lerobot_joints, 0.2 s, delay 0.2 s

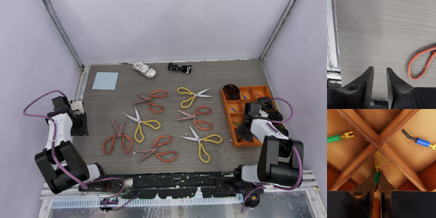R joints -10 78 34 -27 12 30, 231 -362 23, 29 -26 -92, -66 -75 0, 6. L joints 27 74 48 -45 6 16, 217 407 92, 33 5 -94, 18 -98 1, 22. Camera -169 -4 955, 51 3 -86, 2 -100 -3
{"right_j1.pos": -10.1, "right_j2.pos": 77.7, "right_j3.pos": 34.2, "right_j4.pos": -26.6, "right_j5.pos": 12.1, "right_j6.pos": 29.9, "right_grip.pos": 6, "left_j1.pos": 27.3, "left_j2.pos": 73.7, "left_j3.pos": 48.3, "left_j4.pos": -45.4, "left_j5.pos": 5.9, "left_j6.pos": 16.0, "left_grip.pos": 24}

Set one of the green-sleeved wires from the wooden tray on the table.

{"right_j1.pos": -9.9, "right_j2.pos": 73.5, "right_j3.pos": 38.6, "right_j4.pos": -37.7, "right_j5.pos": 12.0, "right_j6.pos": 30.1, "right_grip.pos": 0, "left_j1.pos": 27.3, "left_j2.pos": 73.7, "left_j3.pos": 48.3, "left_j4.pos": -45.4, "left_j5.pos": 5.9, "left_j6.pos": 16.0, "left_grip.pos": 25}
